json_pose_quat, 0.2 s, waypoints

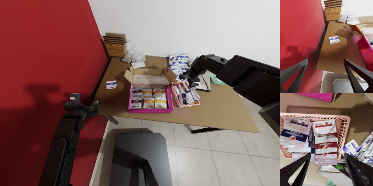R 620 -372 97, 1 1 -100, 99 14 1, 90. L 416 311 195, 85 11 -52, 4 -99 -15, 99. Base. Camera 219 24 637, 50 -2 -87, -2 -100 2
{"right": {"position": [0.620, -0.372, 0.097], "rotation": [0.000, -0.656, -0.754, -0.005], "gripper": 0.090}, "left": {"position": [0.416, 0.311, 0.195], "rotation": [0.075, -0.871, 0.016, -0.486], "gripper": 0.099}, "base": [0.000, 0.000, 0.000]}

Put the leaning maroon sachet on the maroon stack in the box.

{"right": {"position": [0.623, -0.372, 0.079], "rotation": [0.002, -0.656, -0.755, -0.006], "gripper": 0.089}, "left": {"rotation": [0.074, -0.871, 0.016, -0.486]}, "base": [0.000, 0.000, -0.001]}
